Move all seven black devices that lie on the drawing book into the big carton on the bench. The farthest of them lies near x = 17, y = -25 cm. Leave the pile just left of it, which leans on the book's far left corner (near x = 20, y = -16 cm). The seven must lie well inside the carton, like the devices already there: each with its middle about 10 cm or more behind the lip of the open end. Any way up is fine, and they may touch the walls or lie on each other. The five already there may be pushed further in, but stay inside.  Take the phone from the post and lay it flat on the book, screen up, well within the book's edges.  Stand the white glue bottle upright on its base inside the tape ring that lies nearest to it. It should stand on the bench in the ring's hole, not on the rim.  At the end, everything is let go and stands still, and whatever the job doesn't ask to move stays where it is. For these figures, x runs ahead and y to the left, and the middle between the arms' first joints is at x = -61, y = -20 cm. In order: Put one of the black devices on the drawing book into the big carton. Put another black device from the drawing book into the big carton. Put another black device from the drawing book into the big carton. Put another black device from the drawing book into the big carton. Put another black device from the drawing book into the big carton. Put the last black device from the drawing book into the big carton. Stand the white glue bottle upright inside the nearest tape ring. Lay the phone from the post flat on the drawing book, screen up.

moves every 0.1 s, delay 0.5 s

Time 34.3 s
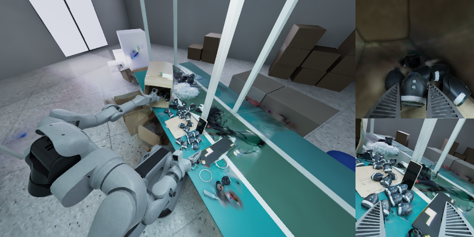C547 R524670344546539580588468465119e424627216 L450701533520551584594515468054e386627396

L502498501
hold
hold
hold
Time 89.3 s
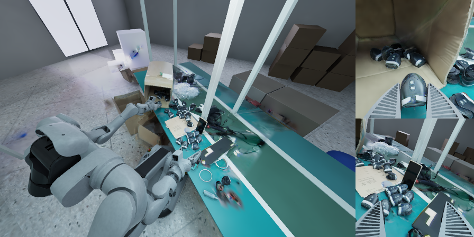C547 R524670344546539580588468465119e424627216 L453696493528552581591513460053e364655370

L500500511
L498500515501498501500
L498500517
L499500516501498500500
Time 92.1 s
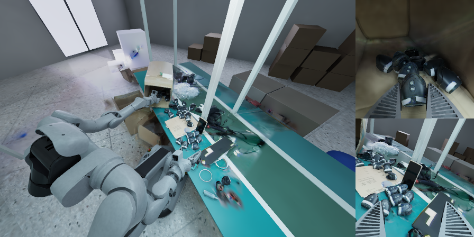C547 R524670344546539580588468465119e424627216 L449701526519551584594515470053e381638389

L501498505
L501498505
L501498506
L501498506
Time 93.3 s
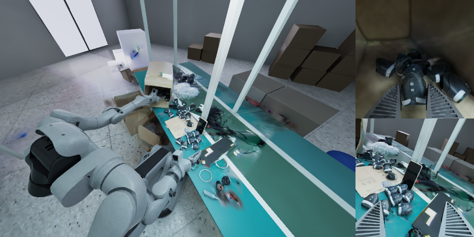C547 R524670344546539580588468465119e424627216 L449701532519551584594515470053e385632393

hold
L500500500500499500517
L500500500500499500517
L499500500500500500511
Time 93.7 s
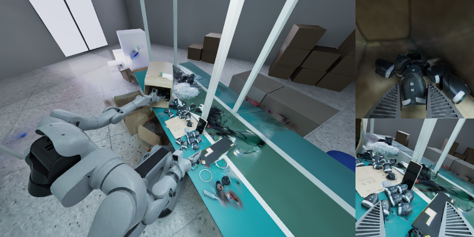C547 R524670344546539580588468465119e424627216 L449701532519551584594515470053e385632393

L498500501
L498501500
L499502500
hold
L500498494
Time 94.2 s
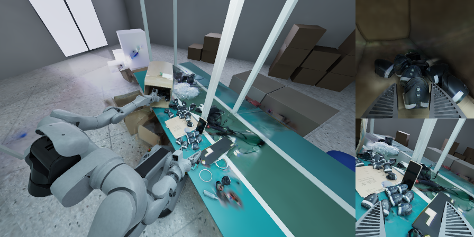C547 R524670344546539580588468465119e424627216 L450701532519551584594515470067e386632393

L501493489
L499498485
L499500484
L499500484
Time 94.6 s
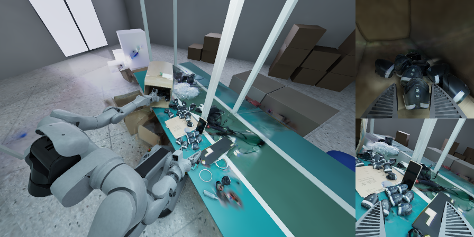C547 R524670344546539580588468465119e424627216 L449701532519551584594515470068e385632393

L499500485
L499499485
L499500489
L499502488
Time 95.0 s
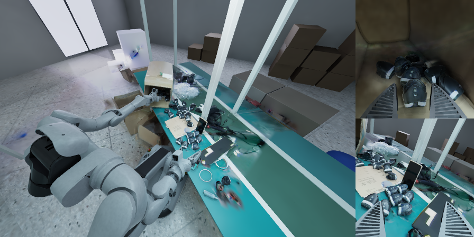C547 R524670344546539580588468465119e424627216 L450697528519550585594516470068e382637390

L500501486499501500500
L500500484
L499500484
L500500484499501500500
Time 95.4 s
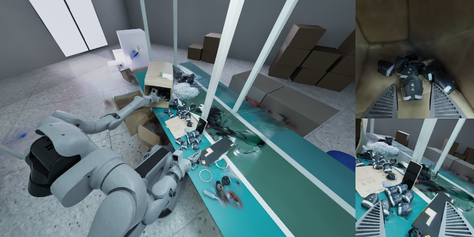C547 R524670344546539580588468465119e424627216 L450695523519550585594516470068e379641387

L501501484
L499500484499502500500
L500502488
L499502488
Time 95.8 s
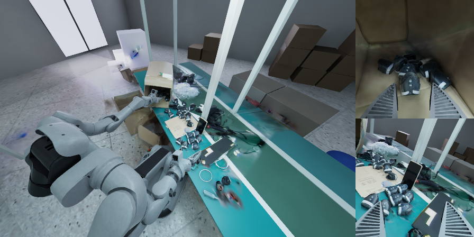C547 R524670344546539580588468465119e424627216 L450693518520550584594516469068e376644384

L501502485499502500500
L501502483499503500500
L500502484499503500500
L501502484
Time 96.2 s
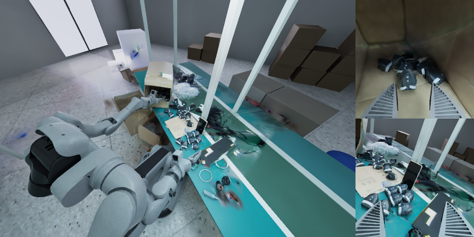C547 R524670344546539580588468465119e424627216 L451692513521550584593516467068e373647381

L501502483499502500500
L501502483498503500500
L500503488
L501502488499502500500
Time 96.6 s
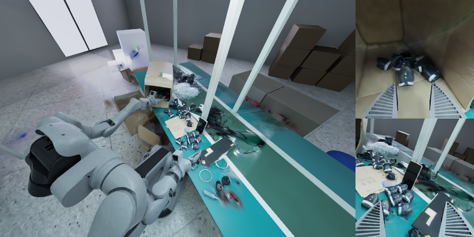C547 R524670344546539580588468465119e424627216 L451691508524550584592516465068e370650378

L502502485499503500500
L502502483499503500500
L503502483499503500500
L503503483499503500500
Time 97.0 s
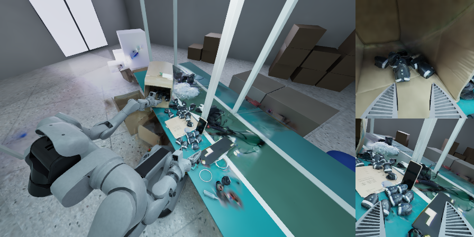C547 R524670344546539580588468465119e424627216 L451690502526550582591516462068e367651375

L502502484499503500500
L502502484499503500500
L502503488
L504503488499502500500
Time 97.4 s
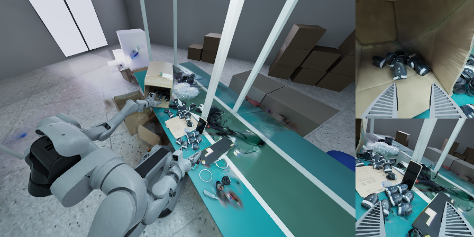C547 R524670344546539580588468465119e424627216 L452689497529550581590516458068e364653373

L506503486498503499500
L507503484498504499500
L506502484499503500500
L506502484499503500500
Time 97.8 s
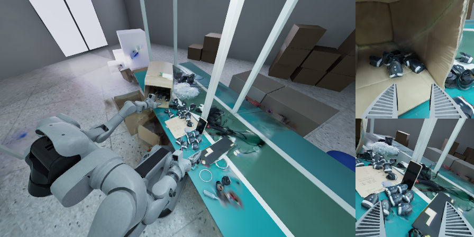C547 R524670344546539580588468465119e424627216 L453689491532550580588516455068e362654371

L507503484499503500500
L507504484498504500500
L506504487498503500500
L507503489499502500500
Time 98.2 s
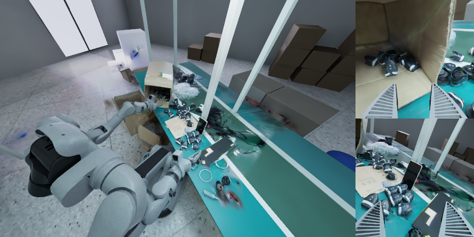C547 R524670344546539580588468465119e424627216 L455688487535550579587515452068e360655369

L509503487499503500500
L511504486499504500500
L511504486498504500500
L511503486498503499500
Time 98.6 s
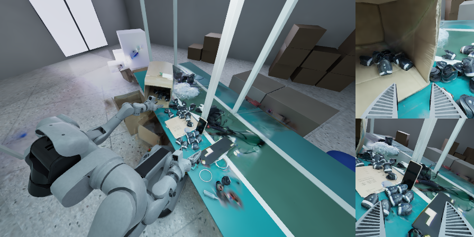C547 R524670344546539580588468465119e424627216 L458688481538551577585514449068e358655367

L511503485498503499500
L512504484498504500500
L509503488499503500500
L509503489499503500500
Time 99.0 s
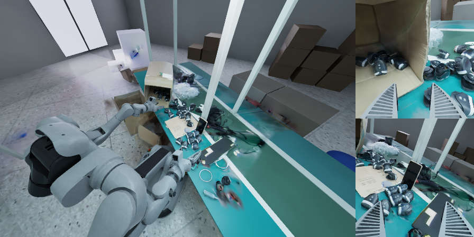C547 R524670344546539580588468465119e424627216 L461688477541551576583514445068e358656367

L511503488499503499500
L513503488498504499500
L513503487498504499500e498497504
L513502488499503500500
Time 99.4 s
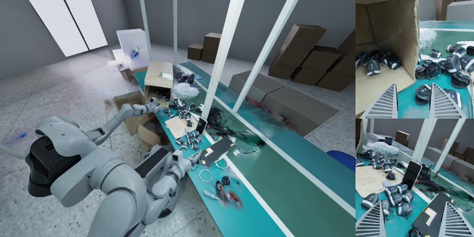C547 R524670344546539580588468465119e424627216 L465688473544552573581513442068e358656366

L511500491500503500500
L512499490499503499500
L509499492
L511500490499503499500
